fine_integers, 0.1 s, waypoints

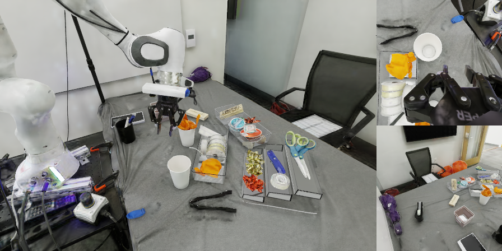R 409 -161 201, -29 -22 -93, -79 60 10, 43. Camera 250 -729 623, 34 75 -57, 89 -44 -6
40933,-16103,20096,12534,-24800,921,4259

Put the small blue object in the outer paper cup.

37735,-19425,17226,8856,-26103,1095,4184
